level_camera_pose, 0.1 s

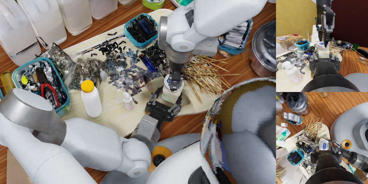R 107 1100 495, -1 100 0, -6 0 -100, 56. L 110 1170 491, 42 37 83, 89 0 -45, 59. Camera 1230, 0 92 38, 100 0 0
R527775374499600500494500400056 L527792373542537583589500455059

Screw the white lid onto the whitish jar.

R527777374499600500494500400016 L527792373542537583589500455018
